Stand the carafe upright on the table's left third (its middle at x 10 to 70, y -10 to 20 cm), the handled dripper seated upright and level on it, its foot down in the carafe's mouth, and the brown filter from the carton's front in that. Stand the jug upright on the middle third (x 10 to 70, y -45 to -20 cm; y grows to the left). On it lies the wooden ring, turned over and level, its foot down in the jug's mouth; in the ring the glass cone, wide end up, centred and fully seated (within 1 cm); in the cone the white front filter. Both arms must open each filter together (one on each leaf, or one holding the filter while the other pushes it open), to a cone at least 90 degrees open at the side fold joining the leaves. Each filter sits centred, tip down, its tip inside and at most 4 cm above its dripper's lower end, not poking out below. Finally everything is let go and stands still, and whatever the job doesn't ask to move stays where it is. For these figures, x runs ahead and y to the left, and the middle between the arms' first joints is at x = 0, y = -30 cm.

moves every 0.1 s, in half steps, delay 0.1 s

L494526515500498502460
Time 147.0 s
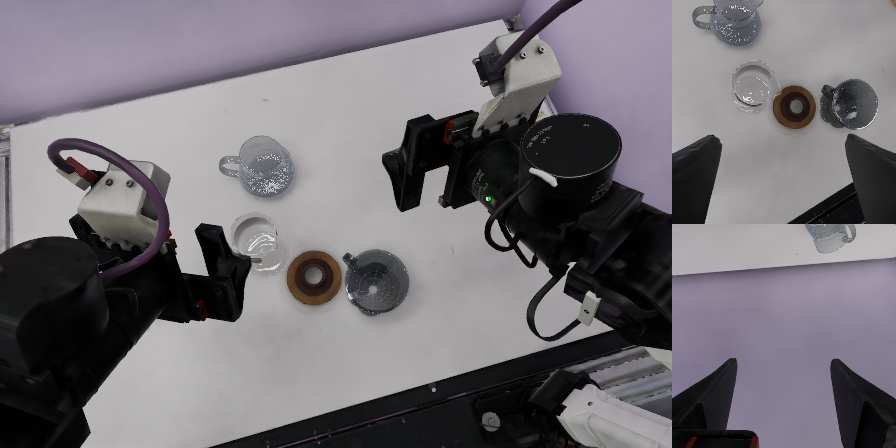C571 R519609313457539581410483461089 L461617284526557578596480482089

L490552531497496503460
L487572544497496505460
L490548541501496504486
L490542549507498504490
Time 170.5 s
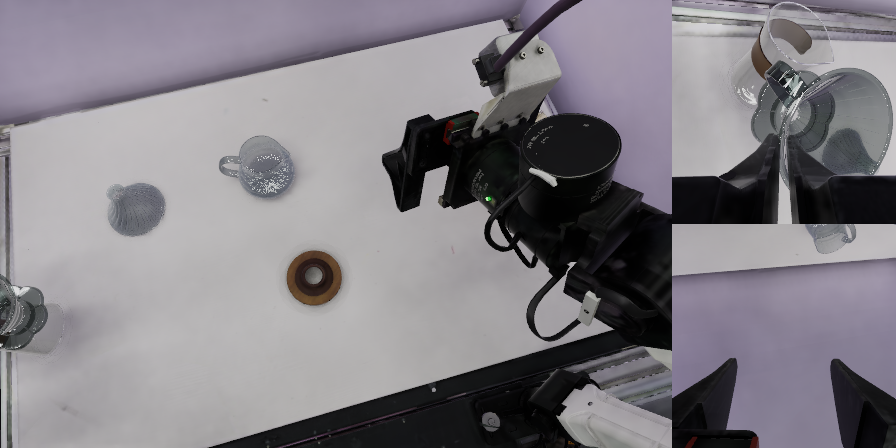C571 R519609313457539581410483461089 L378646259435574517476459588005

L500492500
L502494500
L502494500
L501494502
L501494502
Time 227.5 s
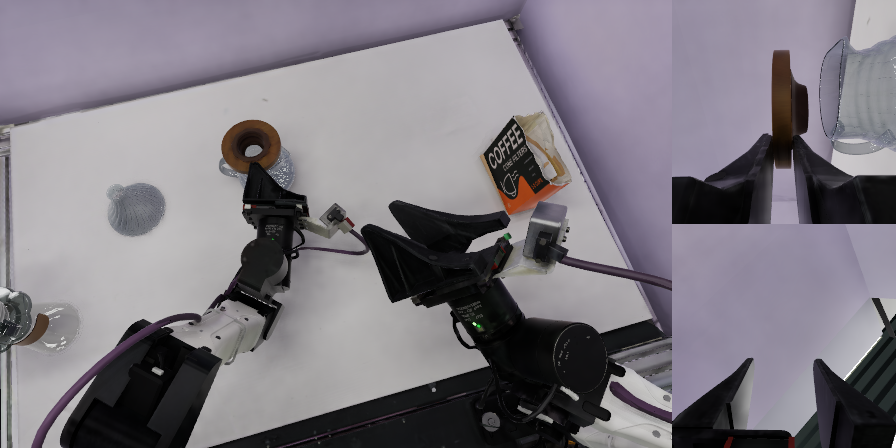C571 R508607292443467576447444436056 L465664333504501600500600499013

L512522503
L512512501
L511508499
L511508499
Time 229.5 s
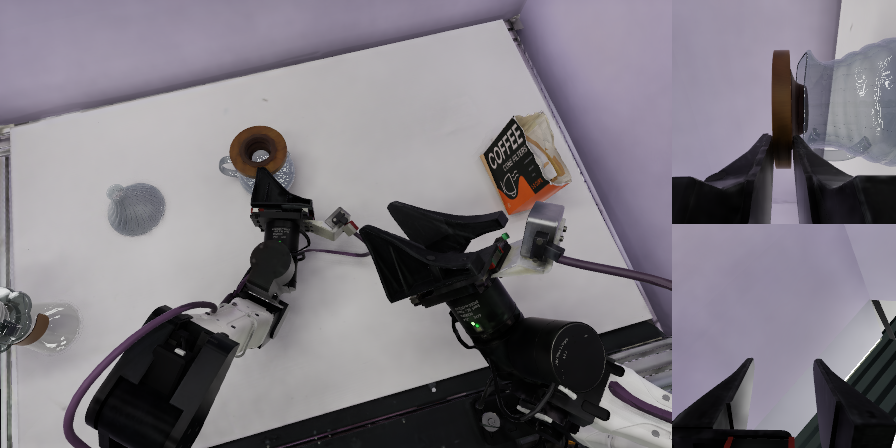C571 R508608292443468576447444436056 L467669333504501600500600499013

L500518500
L500524500
L500524500
L500518500
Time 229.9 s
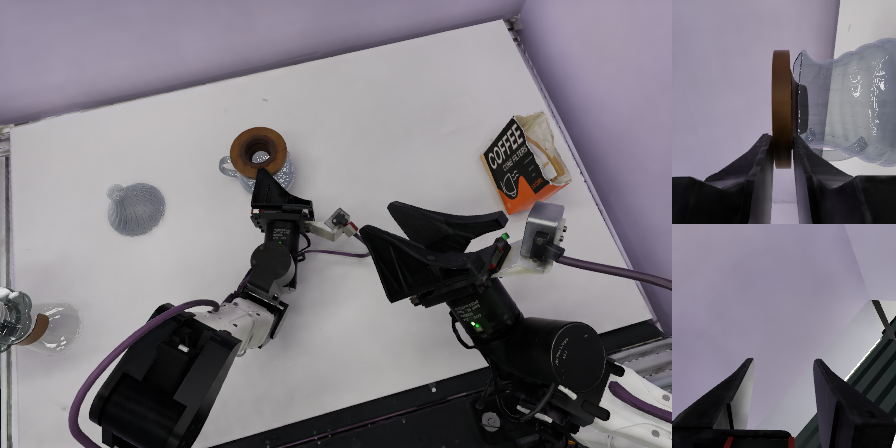C571 R508608292443468576447444436056 L467671333504501600500600499013

L500510500
L500510500
L500510500
L500510500
L500510500
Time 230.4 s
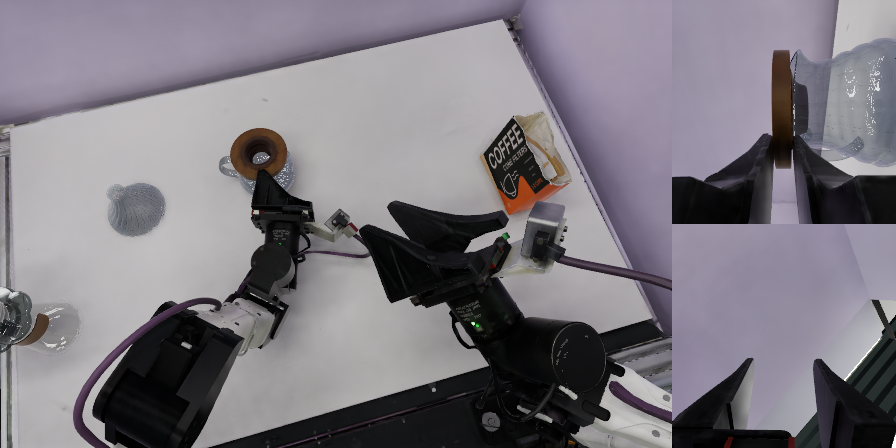C571 R508608292443468576447444436056 L467671333504500600500600500013

L500510500
L500510500
L500508500
L500508500
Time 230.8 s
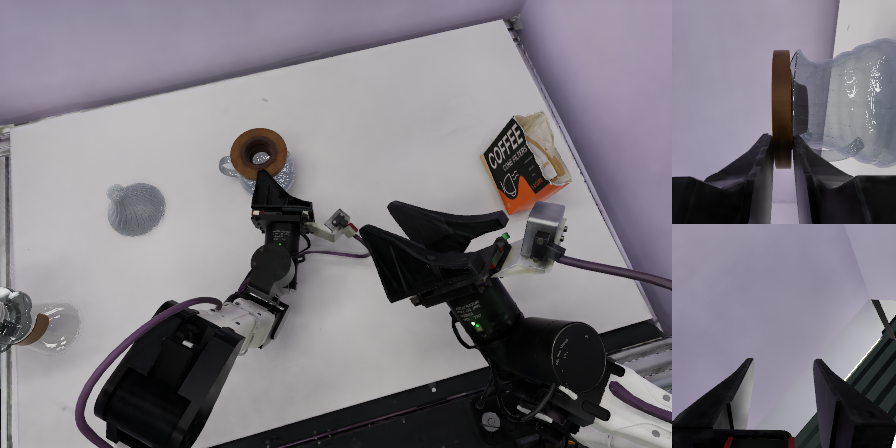C571 R508608292443468576447444436056 L467672333504500600500600500013

L500508500
L500508500
L500508500
L500508500
L500508500
L500508500
L500508500
L500508500
L500508500
L500508500
L500508500
L500508500
L500500500500500500490
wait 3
L500500500500500500514
L500500500500500500514
L500500500500500500513
L500488500
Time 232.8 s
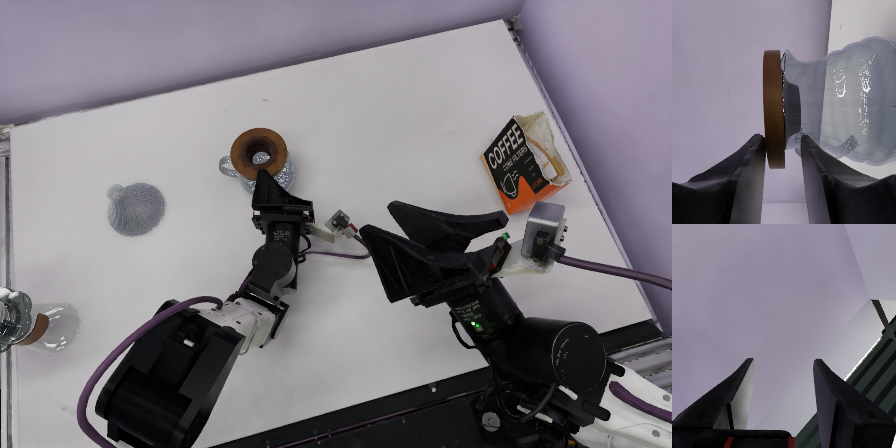C571 R508608292443468576447444436056 L467673333504502600499600498025

L500486500
L500486500
L500486500
L500486500
L500486500
L500486500
L500486500
L500488500
L500490500
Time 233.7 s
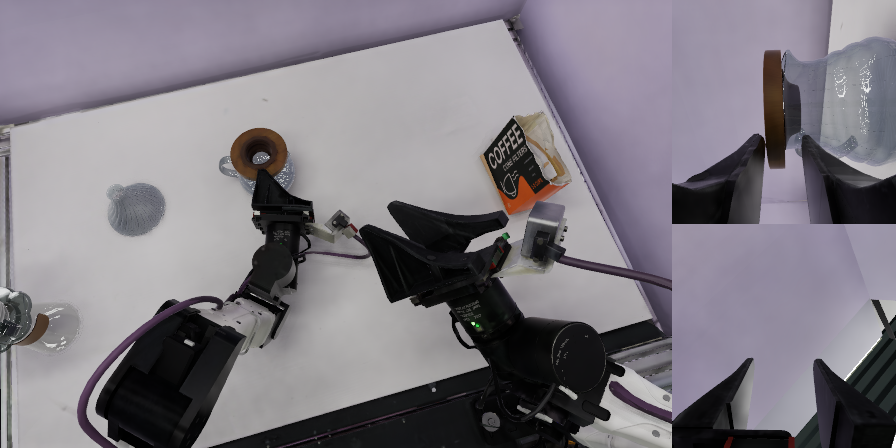C571 R508608292443468576447444436056 L467673333504502600499600498026

L500492500
L500494500
L500496500
L500496500
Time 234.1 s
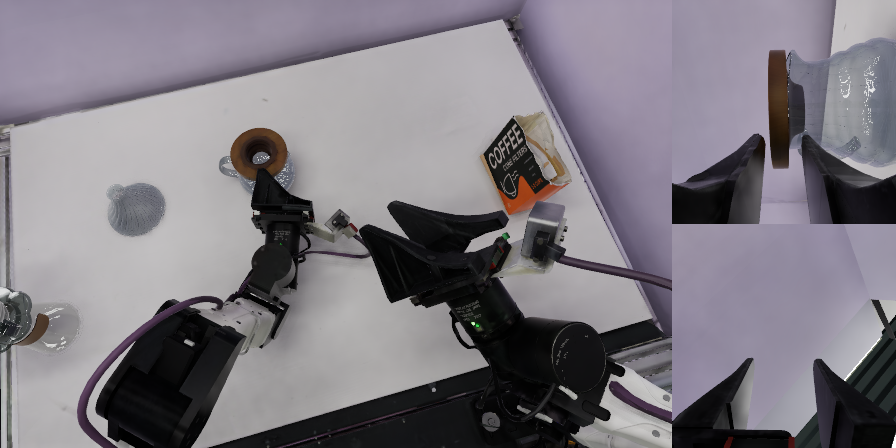C571 R508608292443468576447444436056 L467672333504501600500600499026

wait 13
L500498485500500500540
L499498471500500500540
L490500450500498494529
L481504435499496489500
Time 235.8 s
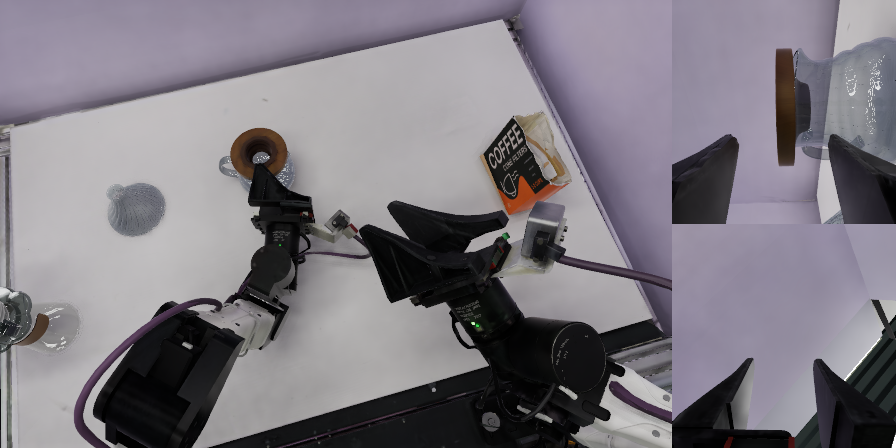C571 R508608292443468576447444436056 L467671332504500600500600500065

L449506450496490468500
L421504471494482449500
L400502487493478432500
L386510494490474425500
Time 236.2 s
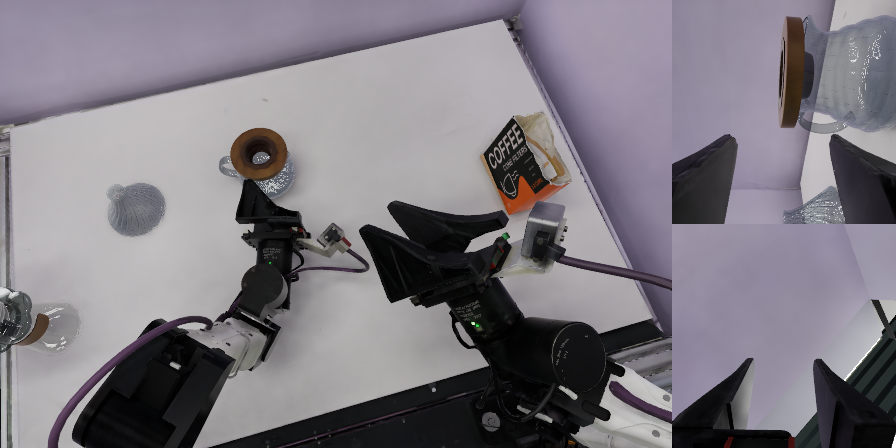C571 R508608292443468576447444436056 L462669325501500600514599500066

L382528493484474424500
L391542491480478423500
L395550490479480422500
L398554488477482422500
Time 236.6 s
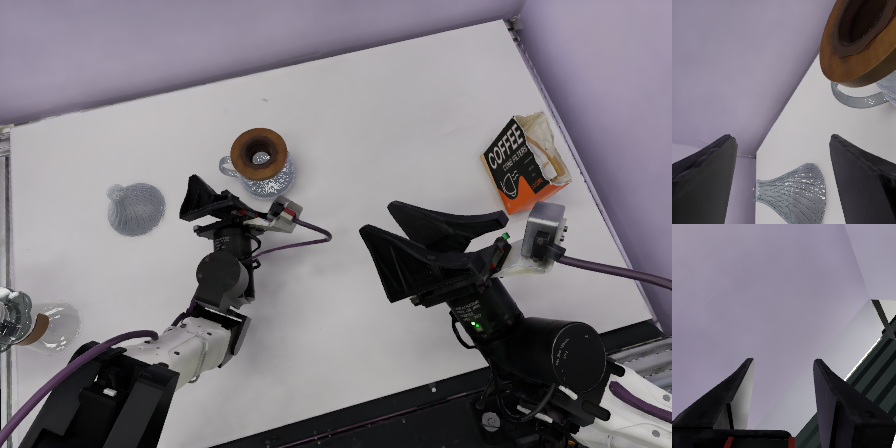C571 R508608292443468576447444436056 L444664326487501599549587506066

L404554488477482422500
L408558487475484419500
L413560486475486419500
L414558490476486417500
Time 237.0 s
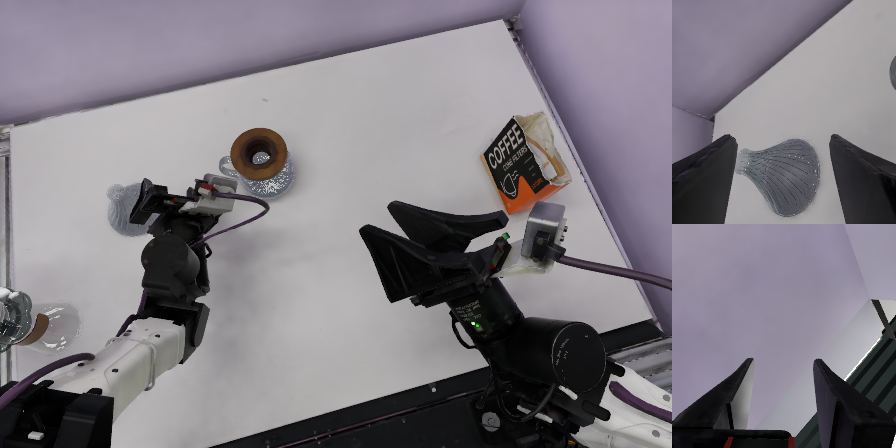C571 R508608292443468576447444436056 L426664325477511597576563511066

L415550493478486418500
L420538498482486417500
L430534499483488421500
L439534497484490426500
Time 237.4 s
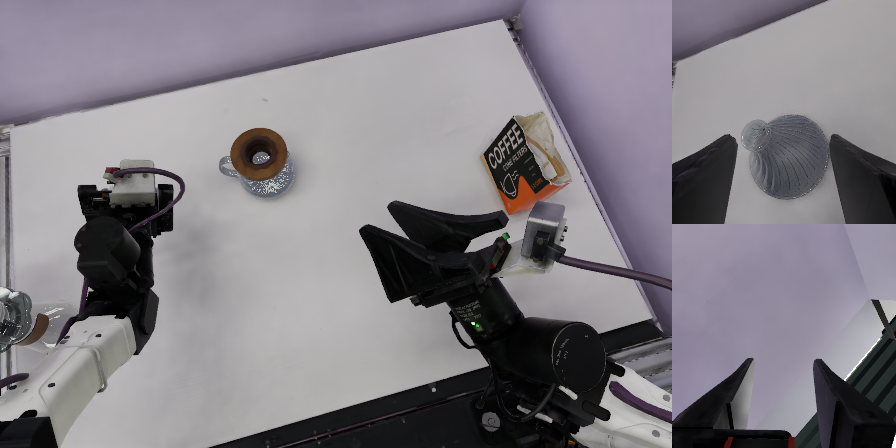C571 R508608292443468576447444436056 L409666325473525593593532519066

L460536496485494438500
L475536494486496449500
L495534495486500465500
L505530497489502477500
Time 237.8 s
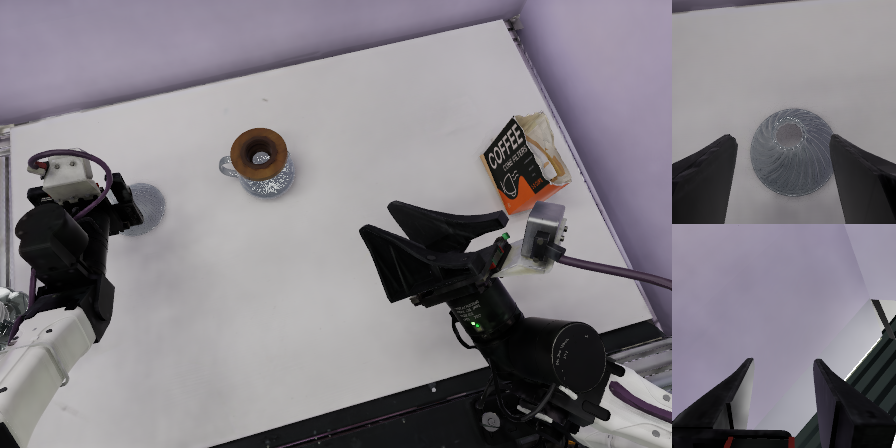C571 R508608292443468576447444436056 L399666324474534590597507525066

L509526498491504487500
L506524500492504492500
L502520500493502494500
L502518500495502495500
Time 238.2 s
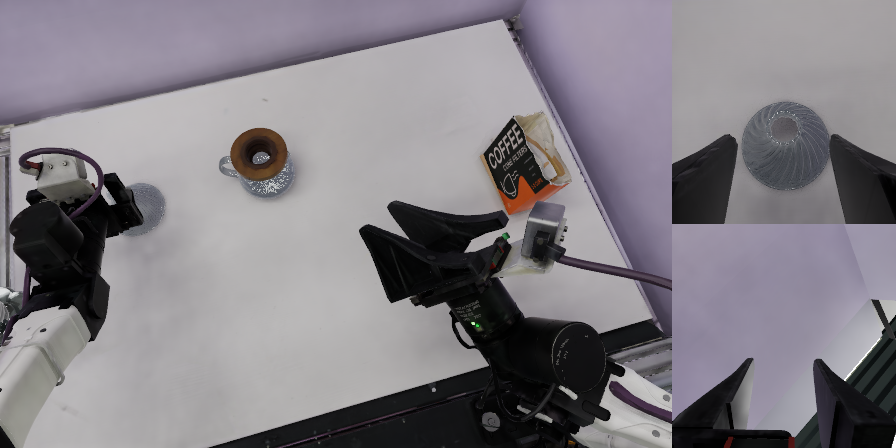C571 R508607292443468576447444436056 L400668324477538590597502524066

L501516502495502497500
L502516500
L500516500
L498518500
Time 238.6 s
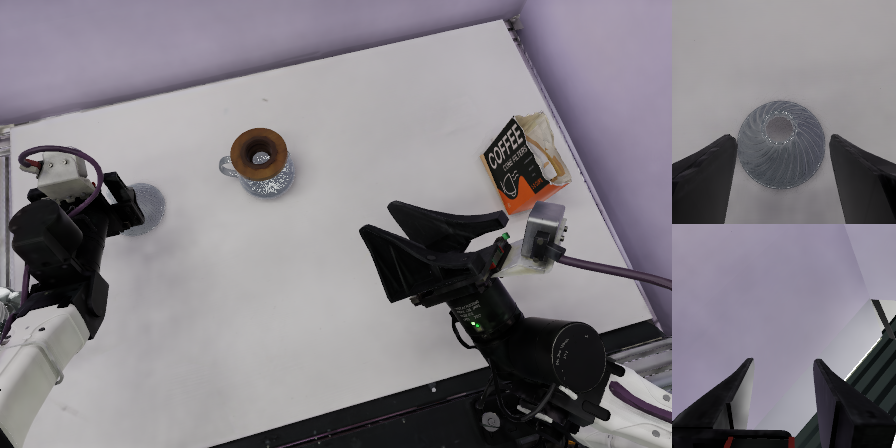C571 R508607292443468576447444436056 L401668324479538590597500523066

L498518500
L500510500
hold
L498496500
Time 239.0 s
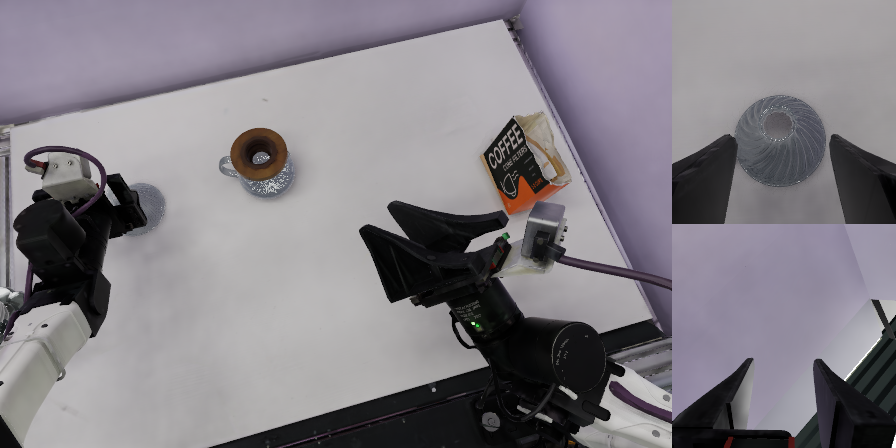C571 R508607292443468576447444436056 L401670324479541589597500523066

L498496500
L498496500
L500496500
L500496500
L498496500
L498496500
L498496500
L500496500
hold
L500496500
L498496500
L493506511
L487512517502498500500
L484516523
L484518521
L487518517
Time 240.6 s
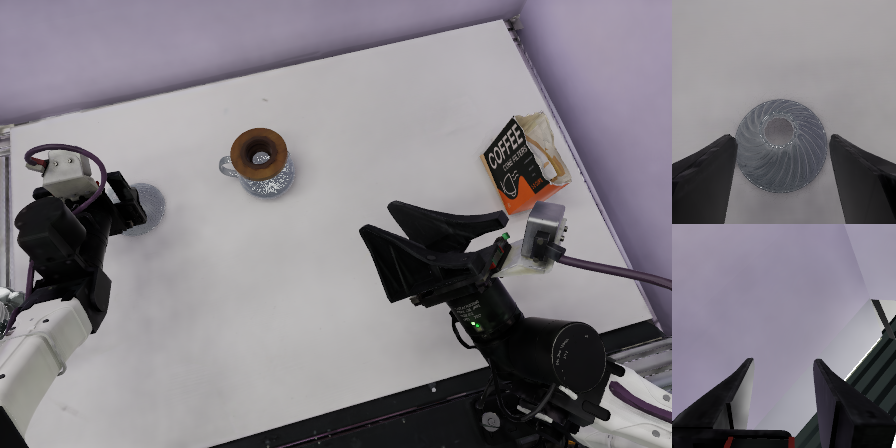C571 R508607292443468576447444436056 L400671326479540589597500523066

L490516516
L492514516
L492518516
L492520516
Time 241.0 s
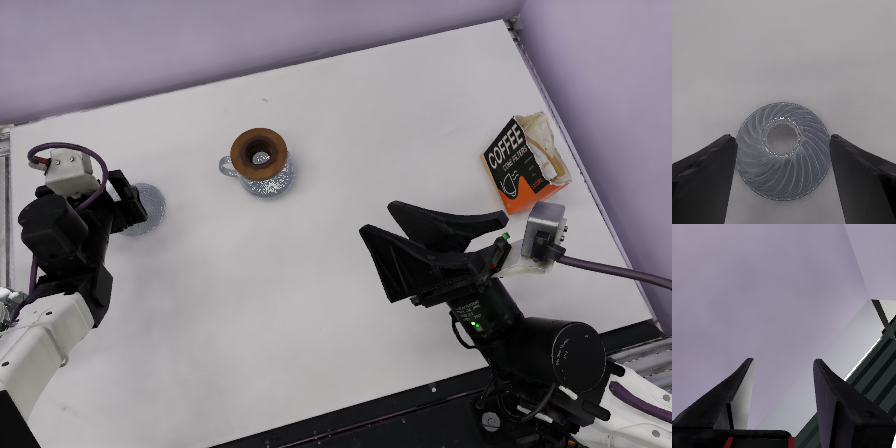C571 R508607292443468576447444436056 L399673327479540589597500524066

L491520518
L492514515
L493508511
L494504507
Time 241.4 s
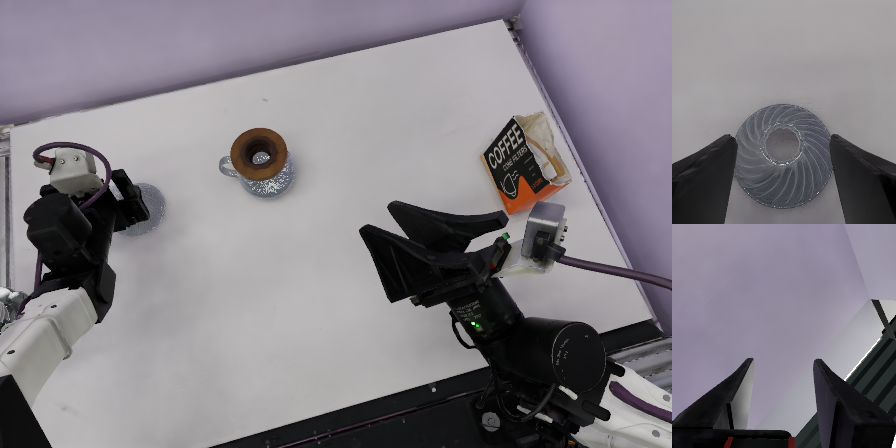C571 R508607292443468576447444436056 L399676329479541589597500524066

L494502507
L494504507
L495504505
L497506503
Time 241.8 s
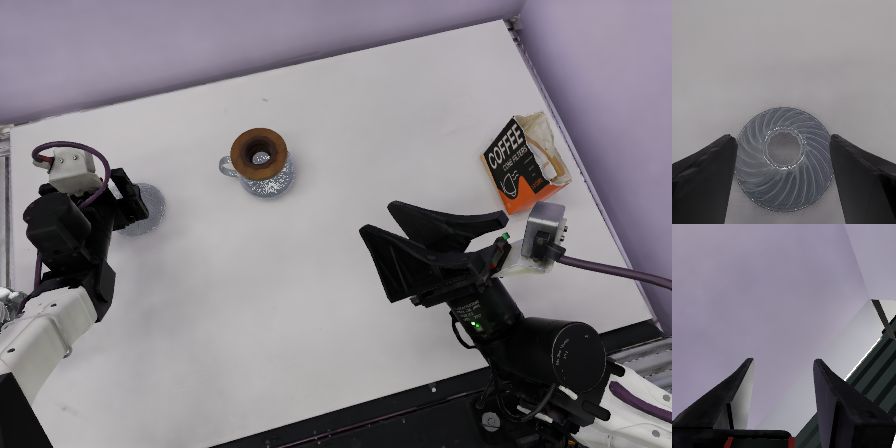C571 R508607292443468576447444436056 L399676329478540589597500524066

L500504500
hold
hold
hold
L502500500502500500460
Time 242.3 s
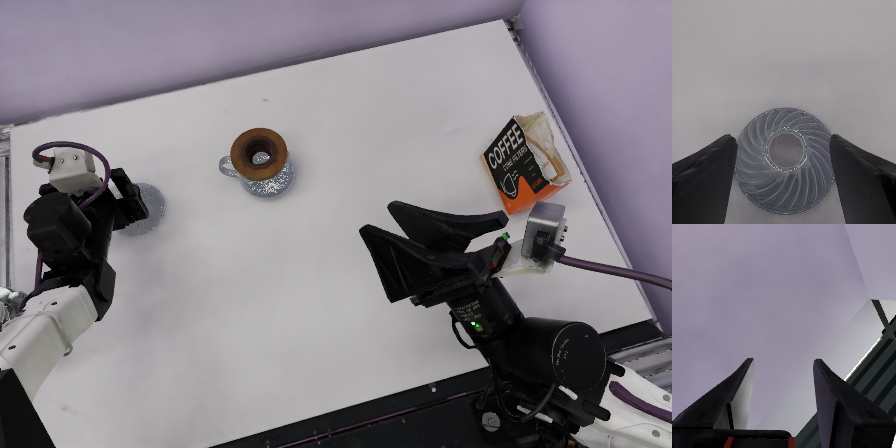C571 R508607292443468576447444436056 L398676329478540589597500524066

L502500500502500500460
L502500500500500500460
L500504498498500500467
L500504498498500500467
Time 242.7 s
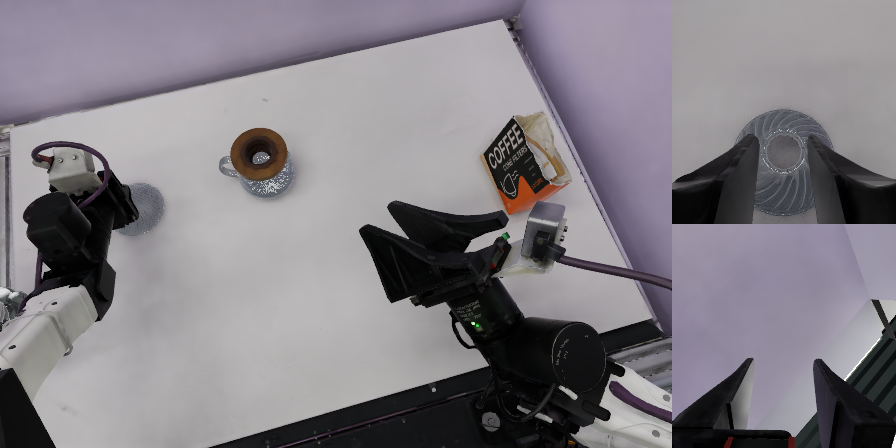C571 R508607292443468576447444436056 L398676330478539589597500524034

L500504498498500500467
L500504498
L500504498
L500504498
L500504498
L500504498
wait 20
L500498498
L500492498
L500488498
L501484496
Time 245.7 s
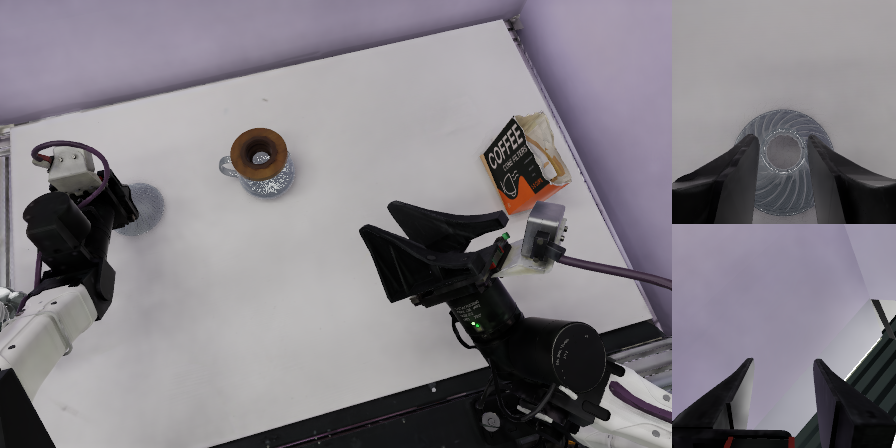C571 R508607292443468576447444436056 L398676330478540589597500524034

L501480496
L501474496
L501476496
L501476496
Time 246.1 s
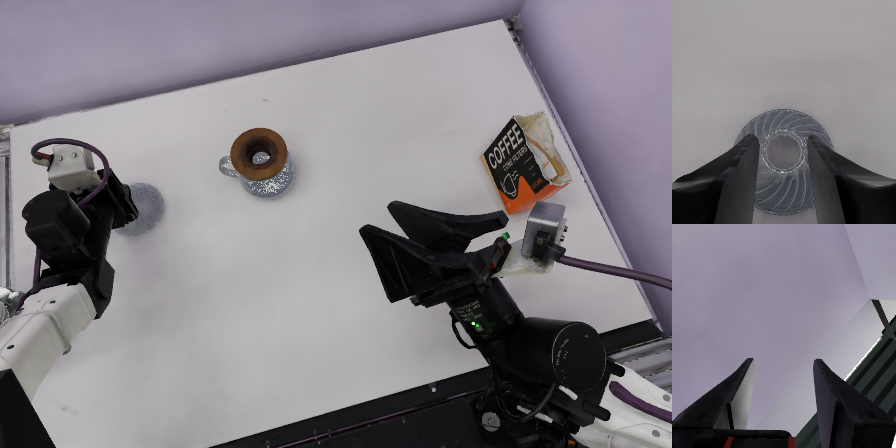C571 R508607292443468576447444436056 L398676330478541589597500524034

L501476496
L500476498
L500474498
L500476498
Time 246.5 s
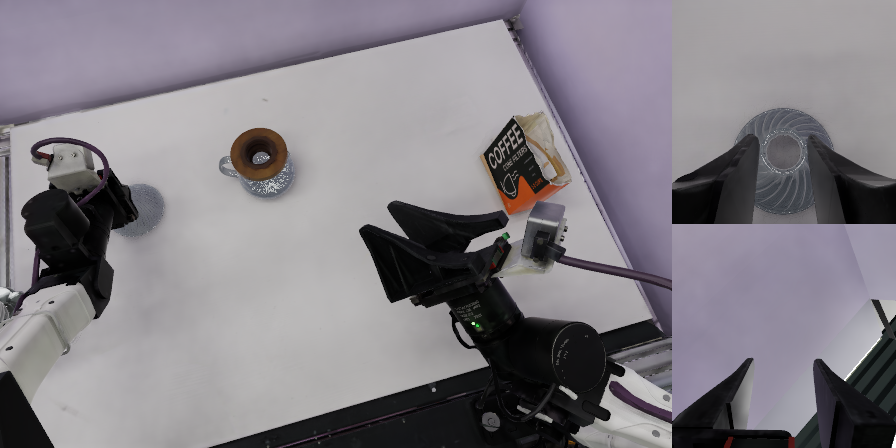C571 R508607292443468576447444436056 L398676329478542588597500524034

L500476502508500502490
L499476506508500502490
L498476508510500502490
L498476508510500502490
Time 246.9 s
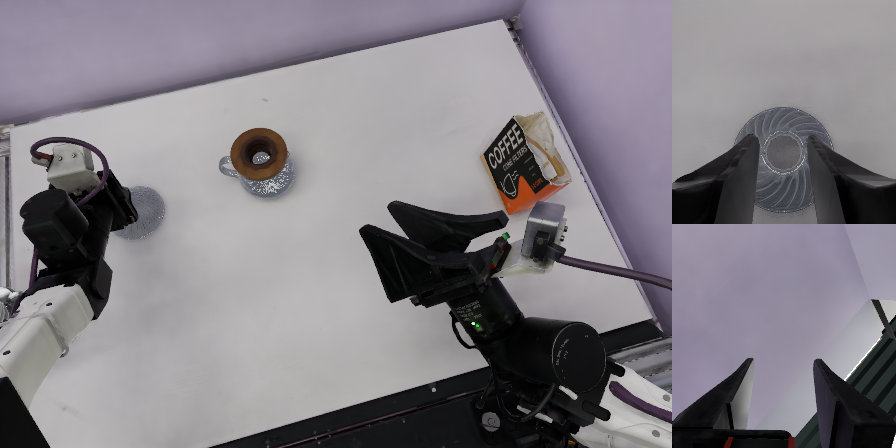C571 R508607292443468576447444436056 L399676328479544587597500524034

L498478508510500502490
L498480508510500502490
L498484508508500502490
L499492504
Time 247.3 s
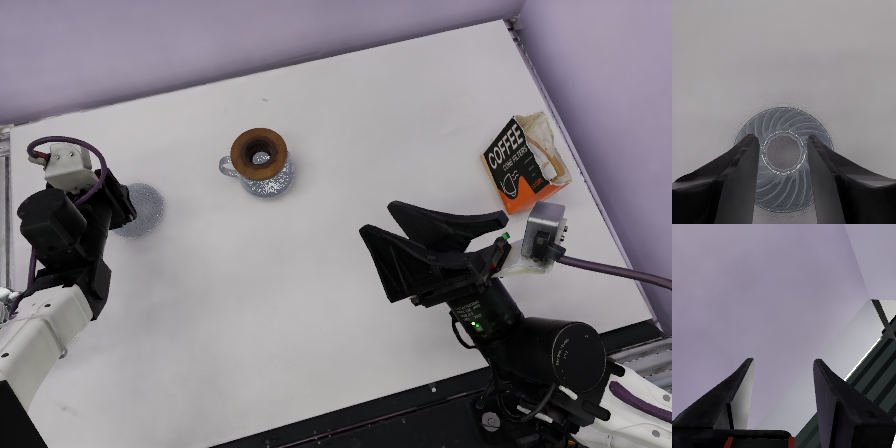C571 R508607292443468576447444436056 L398674329478541588597500524034

hold
hold
hold
L500506498
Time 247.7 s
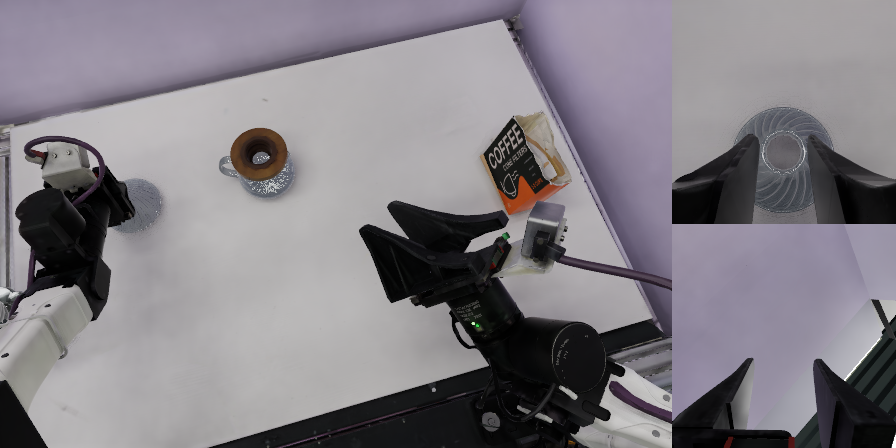C571 R508607292443468576447444436056 L398672330478539589597500524034

L500504498
hold
hold
R492502506494498499482 L505480497499500498490
R484502513488494499482 L510456494500500494490
